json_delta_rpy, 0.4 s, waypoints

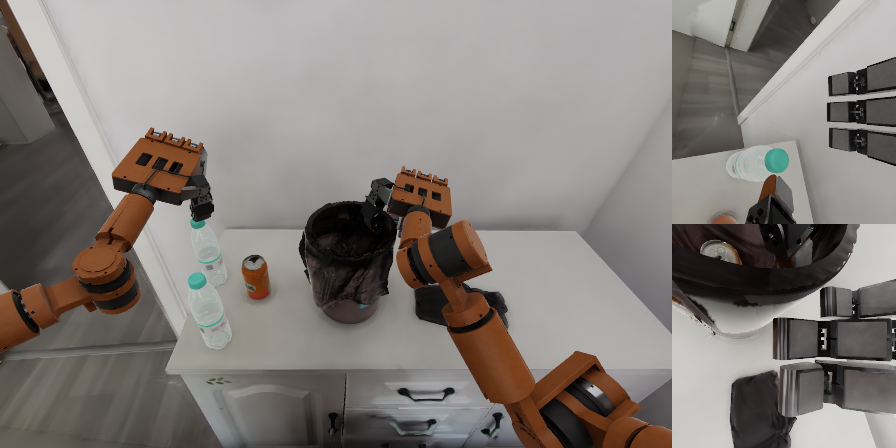R 657 -205 209, -4 38 -93, -26 89 37, 0, tips -136 -58 126, -132 -87 100, -68 -78 90, -48 -102 76. L 738 242 262, 8 21 -98, 77 61 19, 78, tips -133 52 135, -172 141 128, -146 169 126, -118 191 115. Base. Head -8 38. Camera 81 -9 695, 78 -11 -62, -14 -99 1

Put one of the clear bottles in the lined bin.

{"right": {"position": {"x": -3.5, "y": 4.1, "z": -0.1}, "rotation": {"roll": 0.1, "pitch": 0.0, "yaw": 0.0}, "thumb": {"thumb_x": 0.2, "thumb_y": 0.1, "thumb_z": 0.1}, "index": {"index_x": 0.1, "index_y": -0.1, "index_z": 0.7}, "middle": {"middle_x": 0.2, "middle_y": 0.2, "middle_z": -0.4}, "ring": {"ring_x": 0.0, "ring_y": 0.0, "ring_z": -0.3}}, "left": {"position": {"x": 0.0, "y": 0.1, "z": -0.3}, "rotation": {"roll": -0.1, "pitch": 0.0, "yaw": 0.0}, "grip": 0.64, "thumb": {"thumb_x": 0.4, "thumb_y": 0.3, "thumb_z": -0.2}, "index": {"index_x": 0.4, "index_y": -0.3, "index_z": 0.2}, "middle": {"middle_x": -0.7, "middle_y": 0.6, "middle_z": -0.2}, "ring": {"ring_x": -0.6, "ring_y": 0.6, "ring_z": -0.2}}, "head": {"pan": 0.1, "tilt": -0.1}}
